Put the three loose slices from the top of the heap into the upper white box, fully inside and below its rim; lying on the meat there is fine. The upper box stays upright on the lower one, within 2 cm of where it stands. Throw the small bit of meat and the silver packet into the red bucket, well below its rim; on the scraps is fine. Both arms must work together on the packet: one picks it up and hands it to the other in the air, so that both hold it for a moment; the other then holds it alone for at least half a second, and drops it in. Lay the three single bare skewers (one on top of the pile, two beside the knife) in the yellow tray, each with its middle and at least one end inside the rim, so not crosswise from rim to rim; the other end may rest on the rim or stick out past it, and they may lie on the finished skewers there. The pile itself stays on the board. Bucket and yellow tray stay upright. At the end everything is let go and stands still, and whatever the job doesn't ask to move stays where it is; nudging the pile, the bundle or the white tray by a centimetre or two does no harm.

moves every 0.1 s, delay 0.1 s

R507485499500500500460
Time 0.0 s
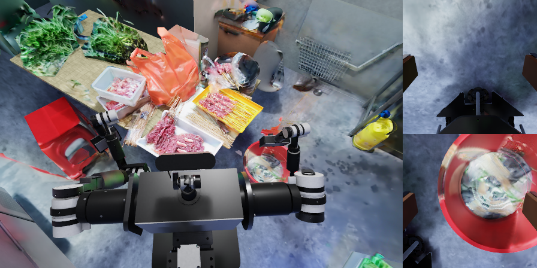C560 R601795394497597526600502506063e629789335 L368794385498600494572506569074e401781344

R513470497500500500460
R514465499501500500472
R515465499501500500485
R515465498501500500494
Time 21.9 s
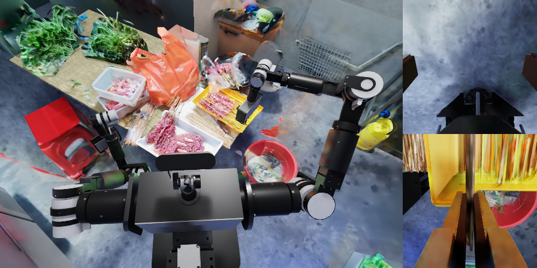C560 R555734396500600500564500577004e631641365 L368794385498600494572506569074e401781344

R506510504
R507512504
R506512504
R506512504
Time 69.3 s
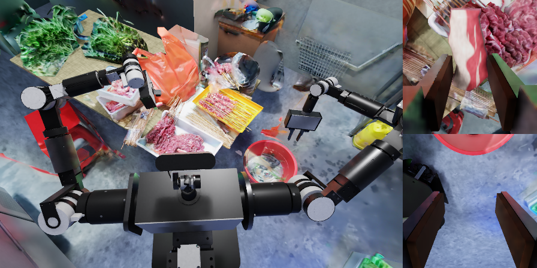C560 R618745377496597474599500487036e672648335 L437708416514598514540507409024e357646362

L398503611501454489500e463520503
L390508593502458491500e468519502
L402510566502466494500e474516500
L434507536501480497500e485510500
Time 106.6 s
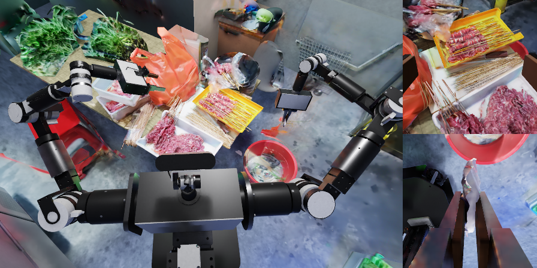C560 R606734397496597474599500486006e664659355 L458667402572559536544500410074e332665363

R505562519500503502494e503527516
R510589520499503502495e504539521
R515609514e505549522
R520624504499502500494e506557520
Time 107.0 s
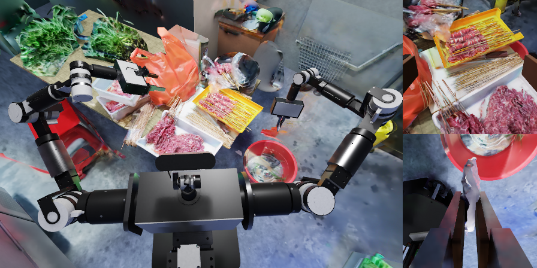C560 R609768406493597475599503483006e665672361 L458667402572559536544500410074e332665363

R526627489e507558514
R529624475498499499495e506558509
R528611465498497498494e505555504
R526592461499497498495e504546500
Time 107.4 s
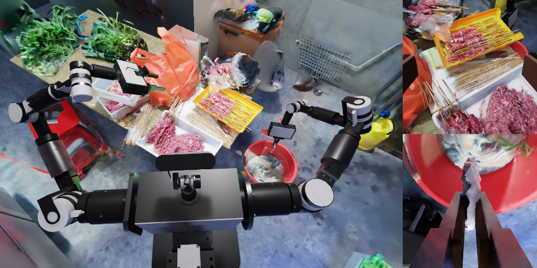C560 R621821399494597475599502484006e667694366 L458667402572559536544500410074e332665363

R521569465499497498495e504535498
R513540476e502521498
R504514490e501508499
R501503497
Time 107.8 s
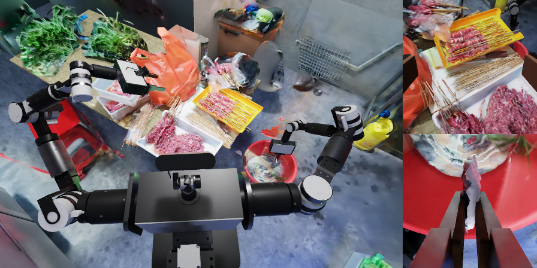C560 R627840389497597474599500487006e668706365 L458667402572559536544500410074e332665363

R500500500
hold
hold
R500500500500500500540
R500500500500500500540
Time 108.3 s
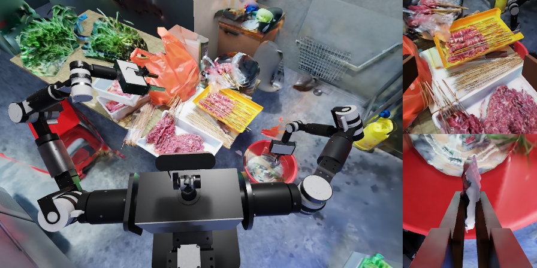C560 R627840389497597474599500487034e668706365 L458667402572559536544500410074e332665363

R500500500500500500526
R500500500500500500505
hold
hold
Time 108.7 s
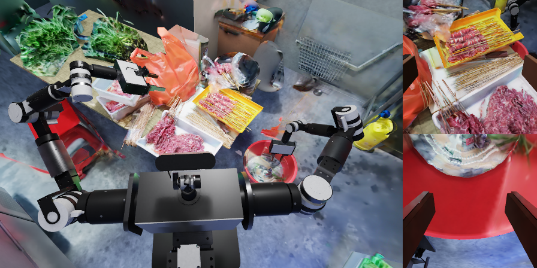C560 R627840389497597474599500487049e668706365 L458667402572559536544500410074e332665363

hold
hold
R500490500
R499480499
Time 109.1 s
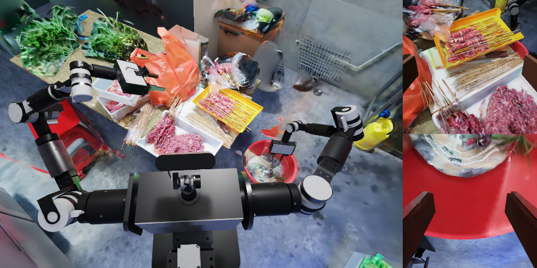C560 R627838389497597474599500487049e669704365 L458667402572559536544500410074e332665363

R498467498
R497457497
R495454496
R494454493
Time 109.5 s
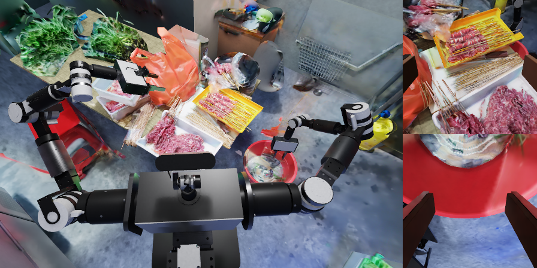C560 R625819386497596474599500487049e672694361 L458667402572559536544500410074e332665363

R497475497
R500494500
hold
hold
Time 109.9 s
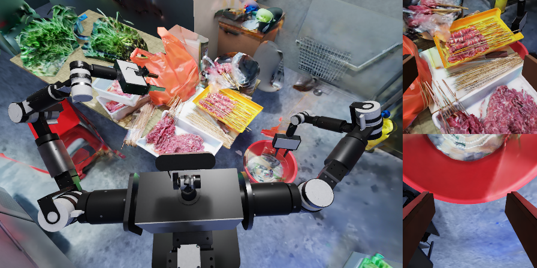C560 R625815386497597474599500487049e674690359 L458667402572559536544500410074e332665363

hold
hold
hold
hold
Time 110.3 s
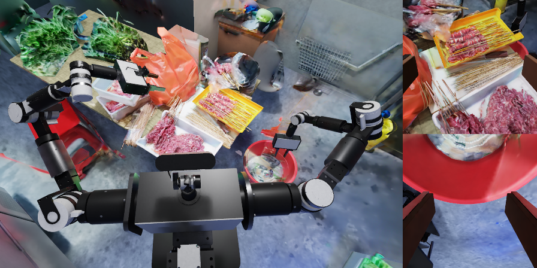C560 R625815386497597474599500487049e674690358 L458667402572559536544500410074e332665363

hold
hold
hold
hold
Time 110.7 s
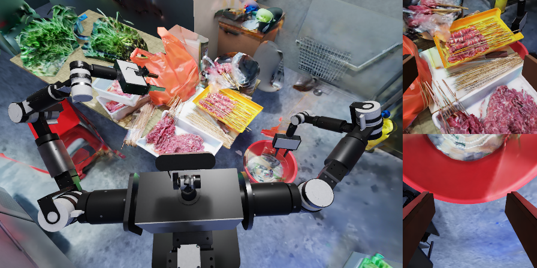C560 R625815386497597474599500487049e674690358 L458667402572559536544500410074e332665363

hold
hold
hold
hold
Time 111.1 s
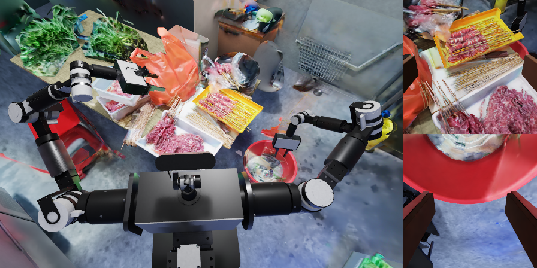C560 R625815386497597474599500487049e674690358 L458667402572559536544500410074e332665363

done
